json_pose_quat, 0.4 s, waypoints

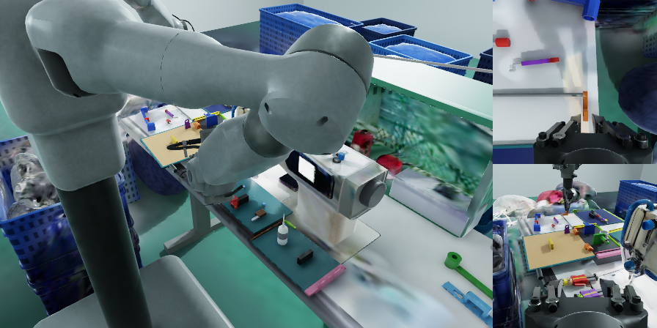R 293 -48 157, 40 78 -48, 90 -43 7, 58. L 534 576 29, -1 2 -100, 5 100 2, 19. Camera -124 -763 711, 50 65 -58, 80 -61 0
{"right": {"position": [0.293, -0.048, 0.157], "rotation": [0.250, -0.716, -0.474, -0.447], "gripper": 0.058}, "left": {"position": [0.534, 0.576, 0.029], "rotation": [0.004, -0.024, -1.000, -0.009], "gripper": 0.019}}

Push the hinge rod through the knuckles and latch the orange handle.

{"right": {"rotation": [0.250, -0.716, -0.475, -0.447]}, "left": {"position": [0.534, 0.575, 0.021], "rotation": [0.003, -0.021, -1.000, -0.005]}}
